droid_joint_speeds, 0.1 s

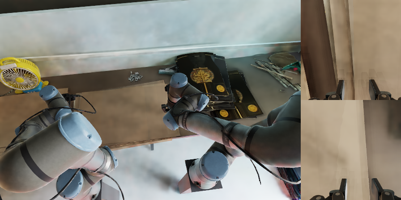R joints -51 -80 -137 -54 92 40, 342 -199 88, 0 0 -100, -2 -100 0, 40. L joints -57 -83 -137 -52 89 34, 360 381 69, 0 -4 -100, -2 -100 4, 40. Camera -136 -37 1024, 53 -4 -85, -11 -99 -2

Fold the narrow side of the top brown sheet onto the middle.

[0.00, 0.00, 0.00, 0.00, 0.00, 0.00, 0.54, 0.00, -0.02, -0.02, 0.06, 0.01, 0.00, 0.54]
